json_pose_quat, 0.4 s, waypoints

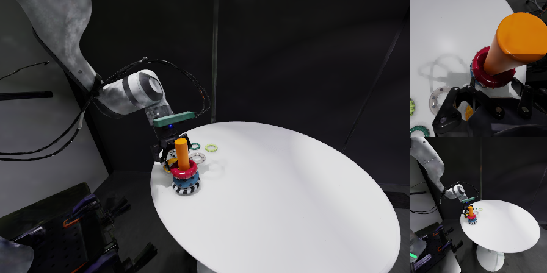R 475 -41 76, -3 -51 -86, -100 3 2, 82. Camera 255 -416 428, 60 64 -48, 72 -69 -2
{"arm": {"position": [0.475, -0.041, 0.076], "rotation": [0.195, 0.674, -0.690, 0.177], "gripper": 0.082}}

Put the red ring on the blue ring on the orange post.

{"arm": {"position": [0.480, -0.041, 0.064], "rotation": [0.185, 0.681, -0.685, 0.183], "gripper": 0.068}}
